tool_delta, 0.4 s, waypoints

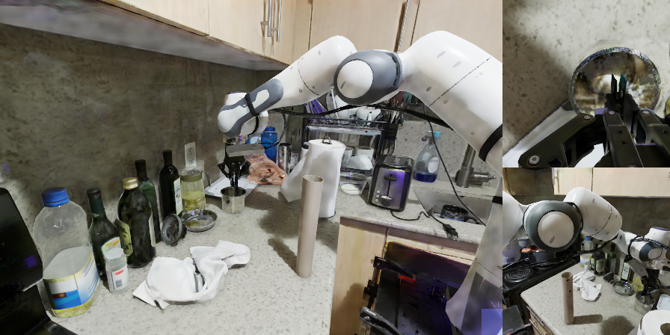R -60 368 906, -2 100 4, -91 0 -43, 13. Camera 486, 1 32 95, 100 -2 0

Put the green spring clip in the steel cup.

R499503545500499500487
